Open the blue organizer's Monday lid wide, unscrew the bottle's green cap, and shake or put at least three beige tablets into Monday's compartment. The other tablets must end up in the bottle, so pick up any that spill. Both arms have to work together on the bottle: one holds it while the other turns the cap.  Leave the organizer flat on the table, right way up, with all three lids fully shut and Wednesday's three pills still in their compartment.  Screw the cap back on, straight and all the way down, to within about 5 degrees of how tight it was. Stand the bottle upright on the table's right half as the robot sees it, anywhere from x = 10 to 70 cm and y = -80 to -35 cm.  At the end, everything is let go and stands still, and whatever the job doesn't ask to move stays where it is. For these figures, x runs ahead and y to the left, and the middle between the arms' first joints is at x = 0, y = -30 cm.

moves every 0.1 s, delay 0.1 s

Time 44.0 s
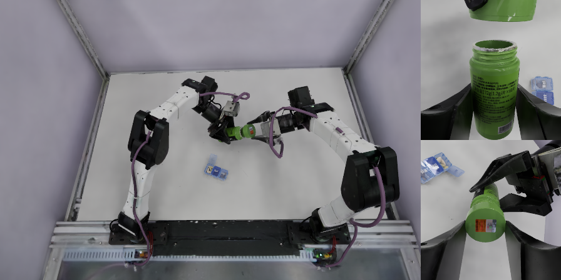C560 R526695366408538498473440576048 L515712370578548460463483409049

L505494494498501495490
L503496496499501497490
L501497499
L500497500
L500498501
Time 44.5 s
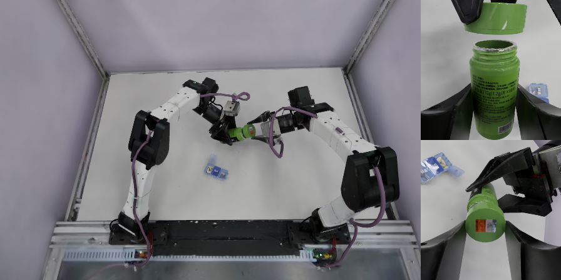C560 R526695366408538498473440576048 L516711368579543457462481410049

hold
hold
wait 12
L501498502501501498490
L502496503501503495490
L503496503502504494490
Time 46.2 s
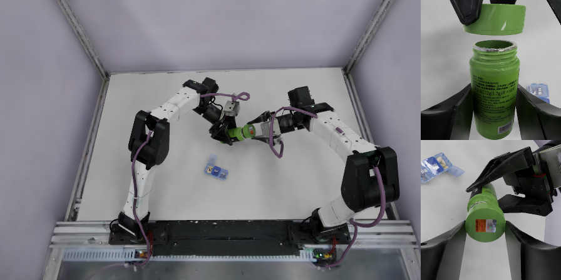C560 R526695366408538498473440576048 L517711368580543457461483410049

L504498501500504494490
L503505497496502497490
L504506497494501497490
L505505497494500498490
L506504497494500498490
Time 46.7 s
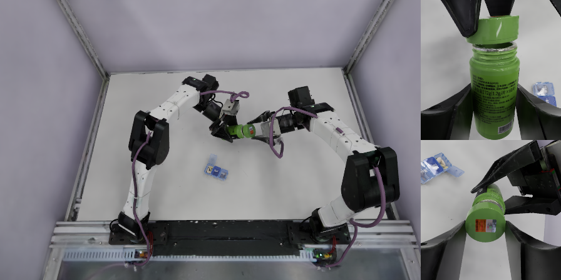C560 R526695366407538498474440576048 L517708369580543457457490410049

L507503496494500499490
L508502496493499499490
L508502496493499499490
L508502496494500499490
L507502496494500499490
L507502496495500498490
L507502497495500498490
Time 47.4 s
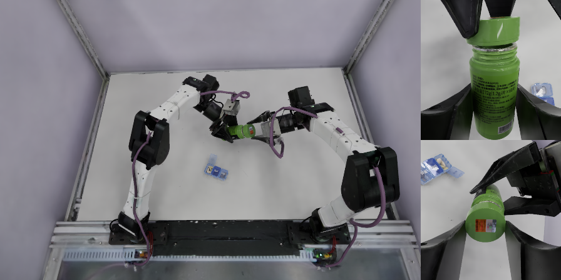C560 R526694366407537497474440576048 L517708369579543457458489410049

L507502497495500498490
L506502497495500498490
L505501498495500498490
L502500499496499499490
L499502501
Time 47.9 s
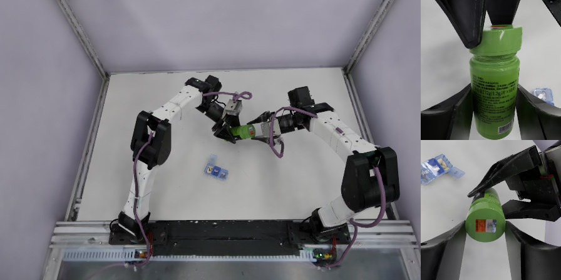C560 R526695366407538497473441576048 L520708368580540455457487411049

L496503502
L496503502
L496503501
L497503501
L498503500
L498503500
L498503500
L498503500
L498503500
L498503500
L498503500
L498503500
L498502499
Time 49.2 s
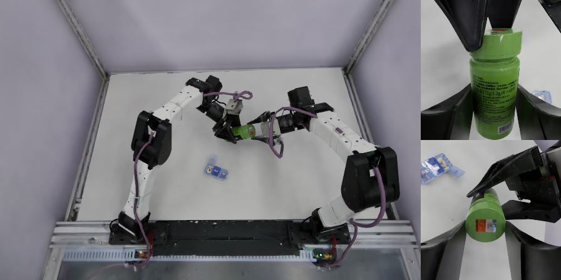C560 R526695366408538497473440576048 L520708368580539455457486411049

L498502499
hold
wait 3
L503497498
L506493497
L510490496
